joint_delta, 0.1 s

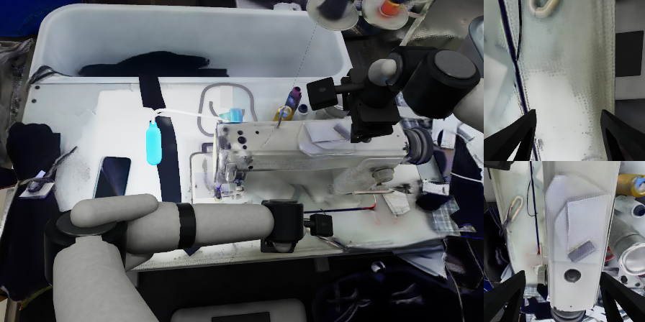R joints -78 53 -66 -113 2 51 -81, 439 -148 293, 1 0 -100, 100 -1 1, 66. L joints -53 23 -88 -111 22 64 -19, 303 -34 49, 6 -15 -99, -99 10 -7, 55. Camera 122 140 827, 42 -13 -90, -9 -99 10

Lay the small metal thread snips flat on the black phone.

R500500500500500500500501 L433322452618440480359501
